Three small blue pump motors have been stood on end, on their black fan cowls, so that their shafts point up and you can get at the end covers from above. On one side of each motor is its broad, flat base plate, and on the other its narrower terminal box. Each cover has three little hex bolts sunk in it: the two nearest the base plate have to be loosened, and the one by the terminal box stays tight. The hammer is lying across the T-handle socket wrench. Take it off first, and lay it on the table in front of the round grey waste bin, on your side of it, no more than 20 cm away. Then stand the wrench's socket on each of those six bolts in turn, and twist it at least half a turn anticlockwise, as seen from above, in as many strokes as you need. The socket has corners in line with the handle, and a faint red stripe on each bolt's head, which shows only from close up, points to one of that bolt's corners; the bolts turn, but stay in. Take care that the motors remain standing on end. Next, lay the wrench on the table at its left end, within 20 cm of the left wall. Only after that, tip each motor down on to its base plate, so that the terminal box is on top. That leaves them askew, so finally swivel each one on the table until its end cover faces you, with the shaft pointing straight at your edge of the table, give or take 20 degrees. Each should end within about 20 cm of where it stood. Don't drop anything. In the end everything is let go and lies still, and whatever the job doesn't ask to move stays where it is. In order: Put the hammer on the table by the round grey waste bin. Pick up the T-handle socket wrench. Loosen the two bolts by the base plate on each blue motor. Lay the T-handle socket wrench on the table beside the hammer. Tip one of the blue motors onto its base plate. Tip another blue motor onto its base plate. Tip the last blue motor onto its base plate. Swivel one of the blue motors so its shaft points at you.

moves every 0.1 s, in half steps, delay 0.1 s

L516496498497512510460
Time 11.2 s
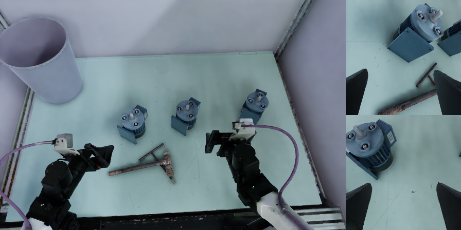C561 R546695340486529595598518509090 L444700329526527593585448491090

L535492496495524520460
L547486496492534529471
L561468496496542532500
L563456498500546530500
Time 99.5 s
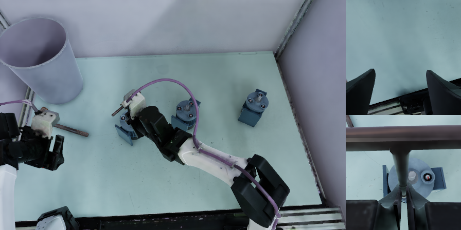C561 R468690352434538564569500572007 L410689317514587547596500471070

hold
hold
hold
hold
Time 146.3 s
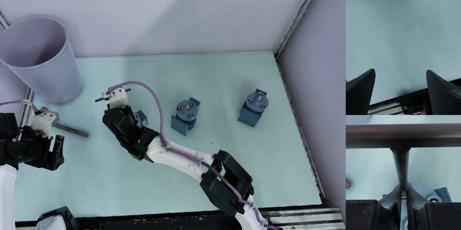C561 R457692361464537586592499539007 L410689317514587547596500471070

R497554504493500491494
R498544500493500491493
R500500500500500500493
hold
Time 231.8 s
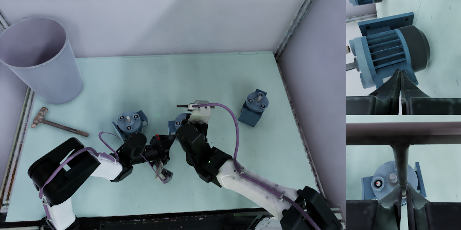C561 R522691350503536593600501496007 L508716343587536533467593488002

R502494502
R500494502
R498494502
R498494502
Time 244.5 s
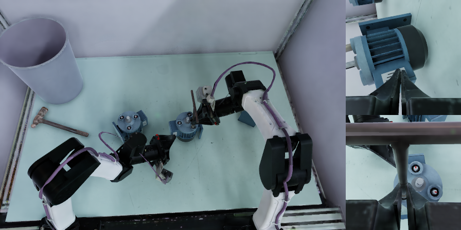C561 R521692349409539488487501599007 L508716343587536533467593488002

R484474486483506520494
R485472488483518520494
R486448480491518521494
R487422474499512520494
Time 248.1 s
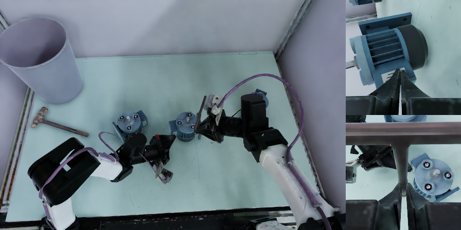C561 R522679337412537529532503595007 L508716343587536533467593488002

R501492504
R499492504
R499494504
hold
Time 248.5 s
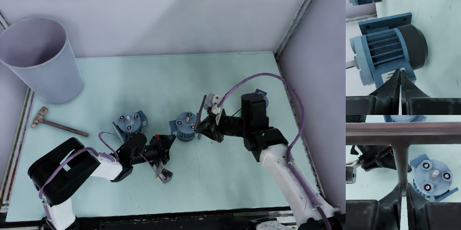C561 R522679337412537529532502595007 L508716343587536533467593488002

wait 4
R505496511502514500494
R507490521500526500494
R510486530500538500494
R516484534500546498494
R516482534502554498494
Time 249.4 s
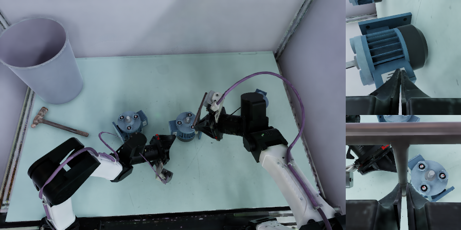C561 R522676340415537537540502591007 L508716343587536533467593488002

R518486533502560500494
R518494531502564500494
R522502531502568502494
R526506534502570502494
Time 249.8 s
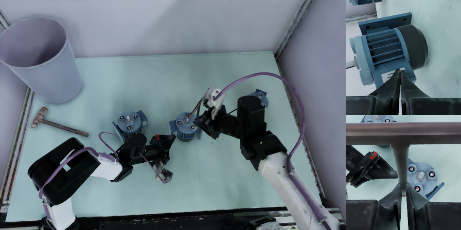C561 R521674342425538555559500581007 L508716343587536533467593488002

R530508534502572502494
R532506534504572503494
R534502535506572503494
R534500533508572503494
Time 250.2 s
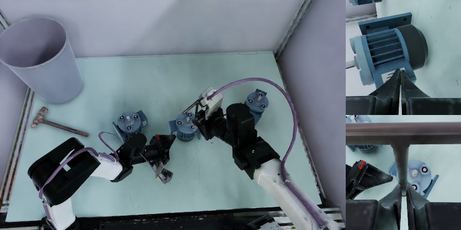C561 R521675344442540571577500564007 L508716343587536533467593488002

R536498533507572505494
R536498531507572505494
R536502533507572505494
R536502535506574503494
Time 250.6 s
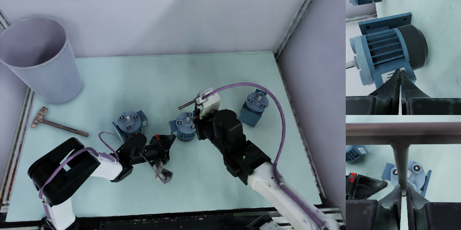C561 R522676346461540583590499543007 L508716343587536533467593488002

R534498535508574503494
R532486534509574505494
R534480531511574506494
R537482525510574503494
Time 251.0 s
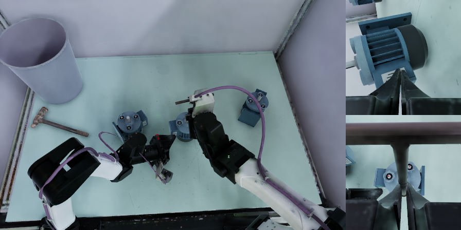C561 R521678349483541590598498520007 L508716343587536533467593488002

R540490521508574501494
R542496516508572501494
R545500510508574499494
R546504504508572499494
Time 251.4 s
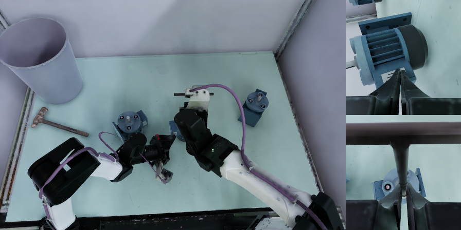C561 R521678352506541591600498495007 L508716343587536533467593488002

R542504501510572499494
R534500502515566506494
R526496505521562511494
R530498500523554511494
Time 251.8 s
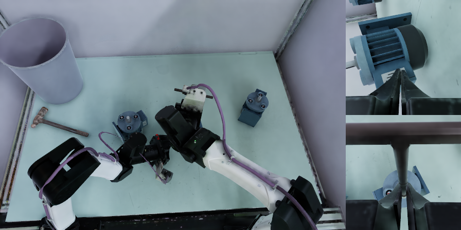C561 R520680354525541588596503471007 L508716343587536533467593488002

R537502495525546511494
R546512488520536503494
R548518486515530496494
R546520486511524489494
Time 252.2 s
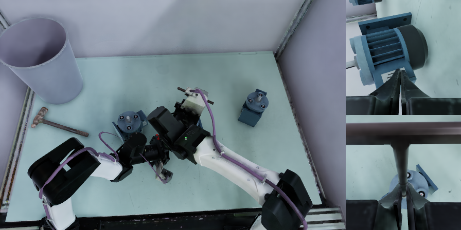C561 R519680354533539586590514459007 L508716343587536533467593488002

R546532486504520482494
R544538486501516478494
R542538487499516474494
R542534487499514474494
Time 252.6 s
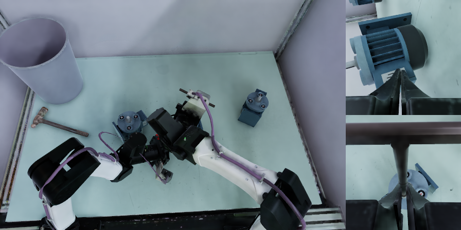C561 R520683353535539585589514457007 L508716343587536533467593488002

R542530487501514476494
R542526489501514476494
R542526489501514476494
R542530489501514474494
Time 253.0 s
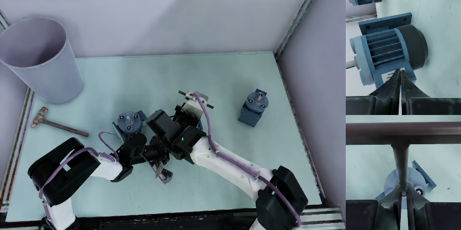C561 R520686353536540584590510457007 L508716343587536533467593488002

R542526489501514476494
R542516489505514478494
R542510489505512480494
R542508489507512481494
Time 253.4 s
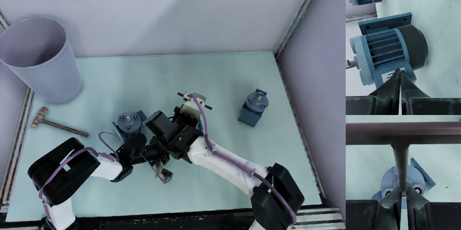C561 R520689353537541583590507456007 L508716343587536533467593488002

R542508489507512481494
R540506489507512481494
R535500493508512483494
R527490497510510487494
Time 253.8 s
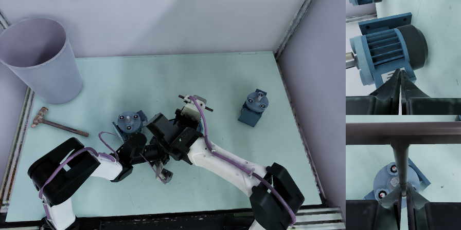C561 R523691352540540582589503455007 L508716343587536533467593488002

R520488499507508491494
R514492498505506493494
R508492499504504497494
R504496499
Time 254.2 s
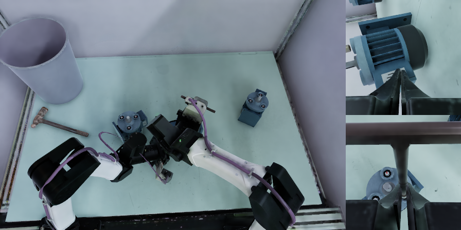C561 R525690352545535582588501452007 L508716343587536533467593488002

hold
hold
hold
hold
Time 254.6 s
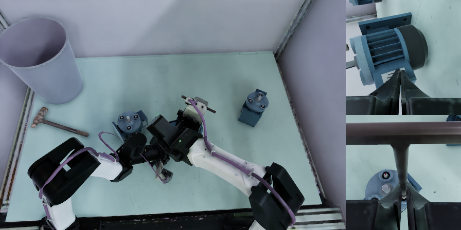C561 R526690352545535582587501451007 L508716343587536533467593488002

R498502498
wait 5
R498504500498500498494
R498508500
R498512502496500497494
R496516503
R496520503497500496494
R496524503495500495494
R496526503495500493494
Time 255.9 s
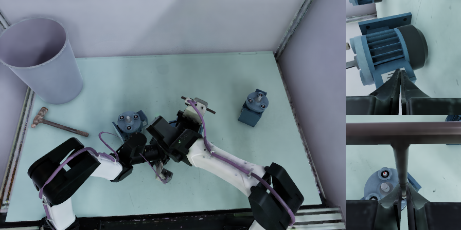C561 R526690351546535582587500451007 L508716343587536533467593488002

R496526503495500493494
R496524503495500493494
R496528503493500493494
R495532505493500493494
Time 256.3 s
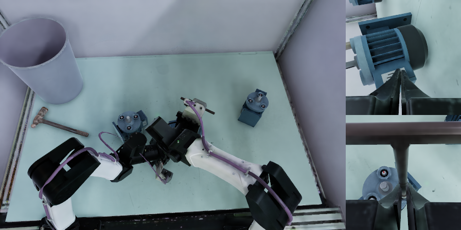C561 R526691351547534582587498451007 L508716343587536533467593488002

R500500500500500500494
hold
hold
hold
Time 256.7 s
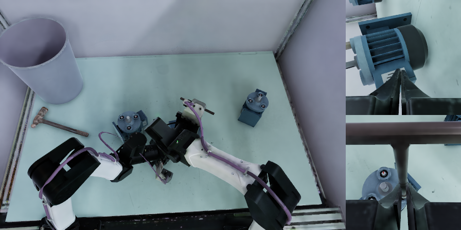C561 R526691351547533582587498451007 L508716343587536533467593488002

R500494500500500502494
R502486498501500504494
R502486498
R502486498
R500486500
R500488500
R500488500
R498490502
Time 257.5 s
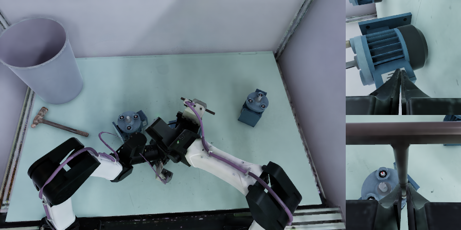C561 R526690351547533582587499451007 L508716343587536533467593488002

R498496502
R496500501
R496502501
R496500501
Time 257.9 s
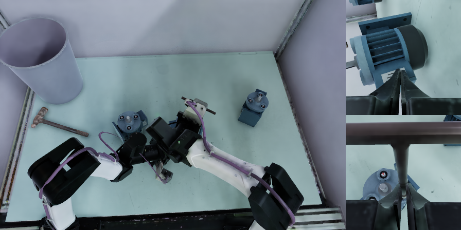C561 R526689351547533582587500451007 L508716343587536533467593488002

hold
hold
hold
hold
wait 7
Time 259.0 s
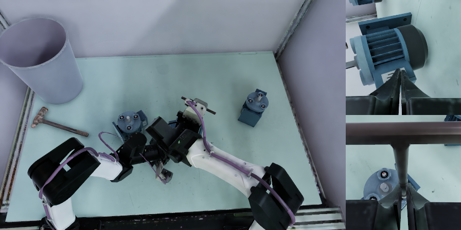C561 R526689351546533582587500451007 L508716343587536533467593488002

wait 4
R498502502
R496502503
R496502503
R497504504
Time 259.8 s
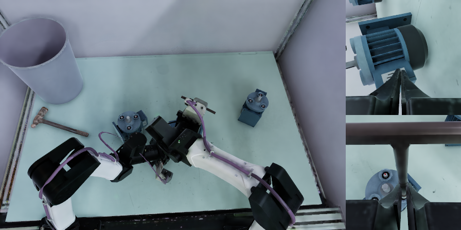C561 R525688351546533582587501451007 L508716343587536533467593488002

R500506500
R500508500
R500506500
R500506500
R500506500
R500504500
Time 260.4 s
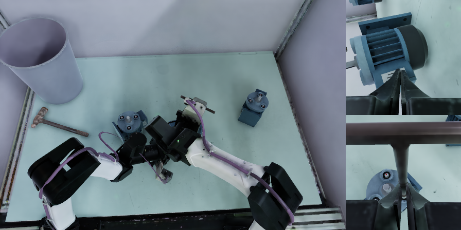C561 R525689352546533582587500451007 L508716343587536533467593488002

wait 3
R500504500
R500508500498500500494
R500512500
R500514502496500497494
R498516500
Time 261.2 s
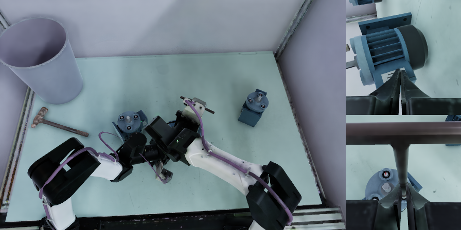C561 R525690352547534582587499451007 L508716343587536533467593488002

R498516500496500497494
R498516500496498497494
R498514500496500497494
R498516500497500496494
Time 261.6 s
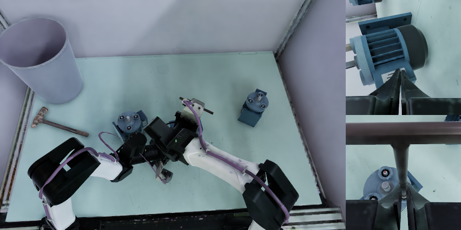C561 R525692352547534581587498451007 L508716343587536533467593488002

R498520500495500495494
R500520500495500495494
R500500500500500500494
hold
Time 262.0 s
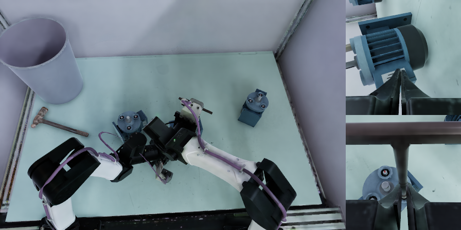C561 R525692352548534581587496450007 L508716343587536533467593488002

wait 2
R500510498496498499494
R499520494492498499494
R496510499496492503494
R492498503499488510494
R485496510501480510494
R476494513502472514494
R472490516504460515494
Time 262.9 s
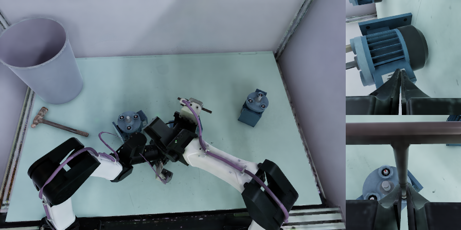C561 R524692352544534583589495455007 L508716343587536533467593488002

R467486520506452513494
R468484516509444511494
R466482512509438509494
R465478507509436509494
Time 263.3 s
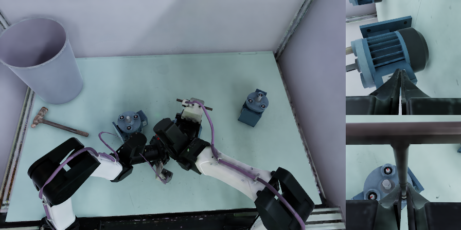C561 R523692353527534590596497473007 L508716343587536533467593488002

R465476504511434508494
R464474501511432508494
R464470499513430508494
R462470495513430508494
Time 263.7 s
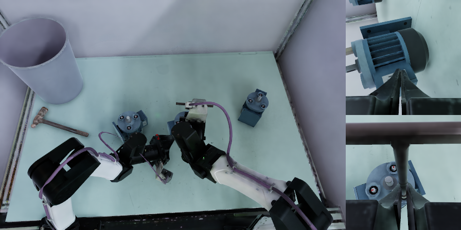C561 R523692353503535594600497497007 L508716343587536533467593488002

R463470493513430508494
R463472489515430506494
R464472485515428506494
R464472481515428506494
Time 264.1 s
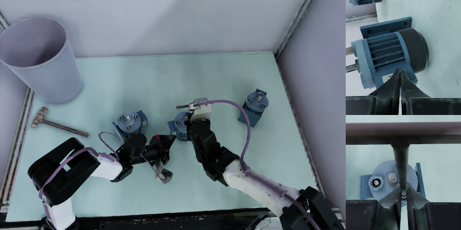C561 R522692353480534592597498523007 L508716343587536533467593488002

R464472479515426506494
R465476477514426504494
R465478473512426504494
R465484473510426503494
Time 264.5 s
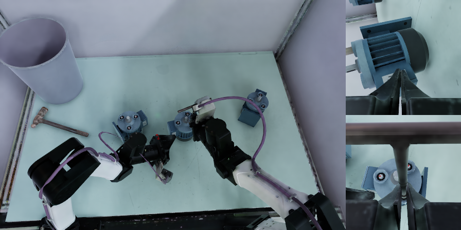C561 R521692353457535583588498547007 L508716343587536533467593488002

R467490472508426503494
R470492470508426503494
R472492468508426503494
R474492468506428503494
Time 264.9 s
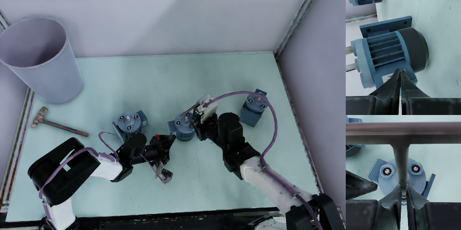C561 R521692352437534570574498568007 L508716343587536533467593488002

R476494467504428503494
R478496465504428503494
R483496461503428504494
R485498460501428506494
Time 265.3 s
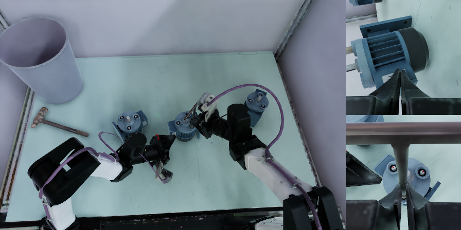C561 R520692351421534552554498584007 L508716343587536533467593488002

R488498456501430506494
R490498454499430508494
R492500451497432510494
R494496453496436512494
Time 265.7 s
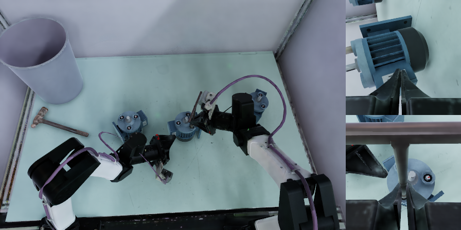C561 R520692350411534530531498595007 L508716343587536533467593488002

R496494453494440515494
R498492457494446515494
R497488459494452517494
R499486464494460517494
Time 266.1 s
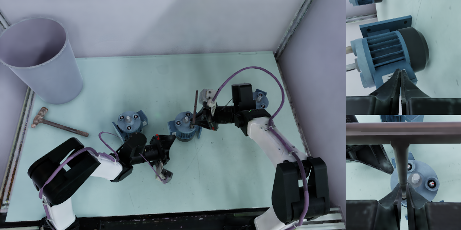C561 R520692350406534509509499600007 L508716343587536533467593488002

R498482469496466518494
R497480475496472518494
R498480484496478518494
R497478490497486520494
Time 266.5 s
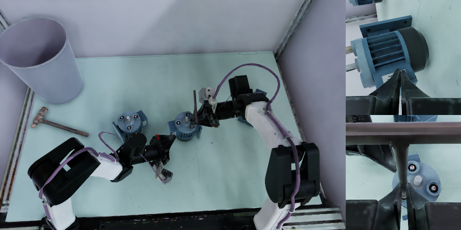C561 R520692350406534496496499600007 L508716343587536533467593488002

R497478496497490520494
R497478494500504518494
R499476492500516516494
R500452488508514517494
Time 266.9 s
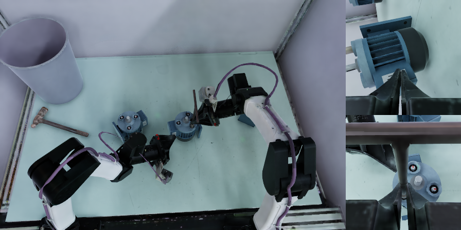C561 R520692350405532496496500600007 L508716343587536533467593488002

R498428484516510516494
R498404484522502515494
R497384477530498518494
R502408468521506513494
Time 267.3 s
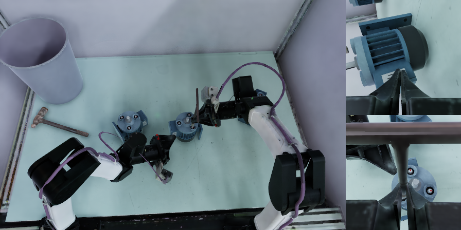C561 R521685349405531504502493600007 L508716342587536533467593488002

R505442464507516511494
R509474461493526507494
R513490465488534502494
R511488475488534500494
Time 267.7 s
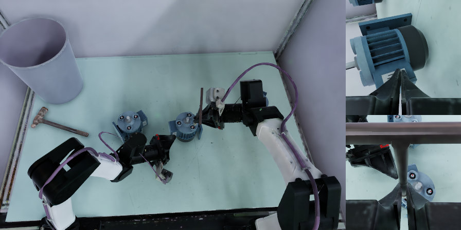C561 R523680344406531515514493599007 L508716342587536533467593488002

R509486479492532501494
R506486483494528503494
R503492480494524503494
R501494480494522503493
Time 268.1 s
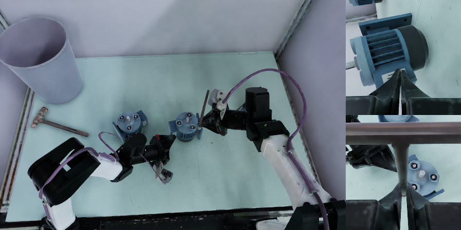C561 R525679342411535529531499595007 L508716342587536533467593488002

R503492480494522501494
R500492482498516502493
R498492486502510502494
R495494489
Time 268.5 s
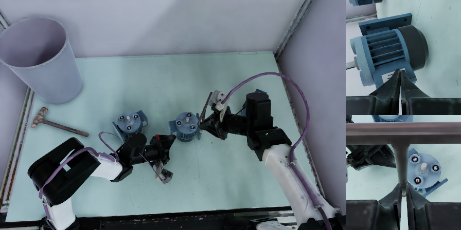C561 R526679340415538537541502591007 L508716342587536533467593488002

R493496491503498504494
R493494491505496505494
R491494491507494507494
R491492491507494505494
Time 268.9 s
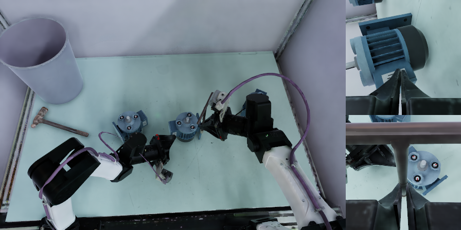C561 R527680340416539539543503590007 L508716342587536533467593488002

R491490491507494505493
R493486495505494505493
R495490495503494504494
R497498496
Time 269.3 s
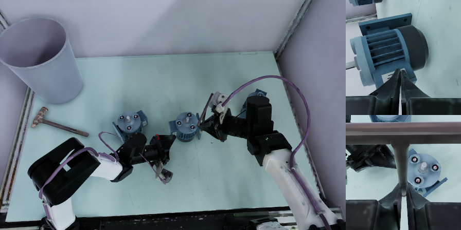C561 R526678339415536539541500591007 L508716342587536533467593488002

R499502496
R500504498
R502506500
R502506500
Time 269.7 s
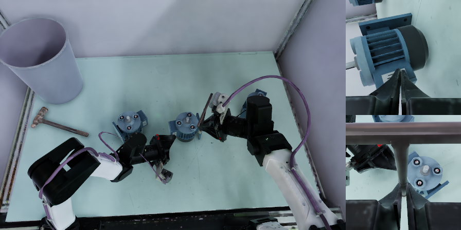C561 R525677339414535537540501592007 L508716342587536533467593488002

R502506500
R502504500
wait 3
R517494506498516500494 L477486489
R535484513498532500493 L454472478
R550478519498546500494 L443460470494500499500
R565470529502556498494 L443452470490500497500
R572470538504562499494 L462460479479500493538
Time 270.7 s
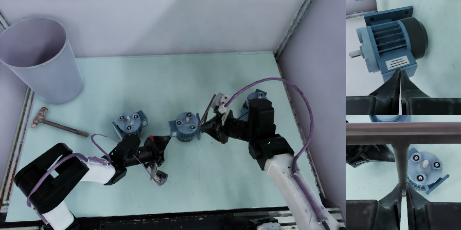C561 R529676338419536546550503586007 L501709341587534536469594488002

R575480540502564498493 L475484479467502494538
R577490540502566498493 L490502485451500492527
R579492543502568498493 L499506490443498488500
R581488543504568499493 L511492495439496486500
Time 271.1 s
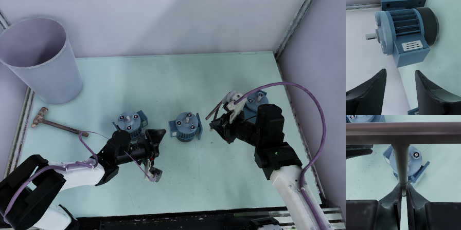C561 R537675341433537564570503571007 L497706340587535535473593474039

R581484543504570499494 L516474502440496482500
R583482543506570499493 L516464500438494480500
R585482541506570499494 L512466498436494480500
R584482537508568497494 L511468491434494481500
